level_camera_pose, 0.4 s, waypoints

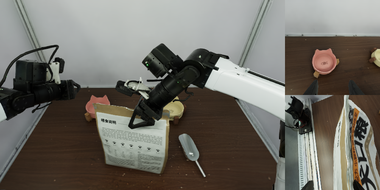R -24 379 355, -65 76 -5, 19 23 95, 56. L -269 389 529, 27 46 84, 96 -19 -20, 44. Camera 669, 0 63 78, 100 0 0
R494595339435576495519523595056 L433597382527546584596481480044

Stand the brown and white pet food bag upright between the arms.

R494595340436576497520520596056
